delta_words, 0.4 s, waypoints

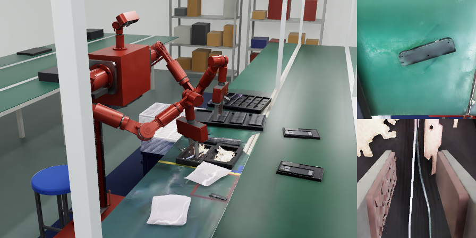R 77 813 1751, 12 99 10, 67 0 -75, 25. L 215 732 2077, -7 100 3, -35 0 -94, 94. Camera 841, 0 34 94, 100 0 0

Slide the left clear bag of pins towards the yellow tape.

R up 13 near 1 tipaway 0 open 1 L right 0
